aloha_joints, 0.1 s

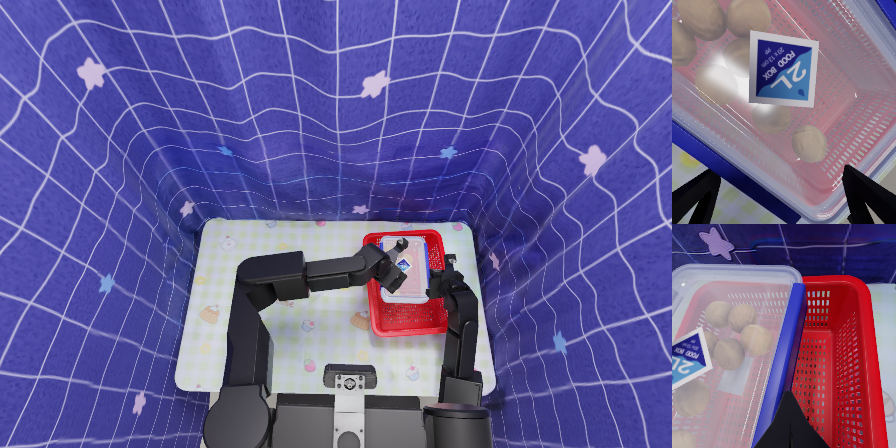R joints -8 13 -9 -112 -31 8 74, 438 -247 186, 73 28 -63, 21 -96 -18, 0. L joints 69 -6 -84 90 81 37 -73, 414 -112 199, 2 -30 -95, -70 -69 20, 81. Camera 21 8 1299, 46 3 -89, 3 -100 -2
[1.211, -0.109, -1.466, 1.575, 1.416, 0.647, -1.266, 0.81, -0.132, 0.226, -0.166, -1.962, -0.548, 0.148, 1.292, 0.00]

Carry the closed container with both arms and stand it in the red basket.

[1.166, -0.013, -1.505, 1.454, 1.423, 0.568, -1.191, 0.80, -0.193, 0.289, -0.054, -1.839, -0.559, 0.099, 1.360, 0.00]
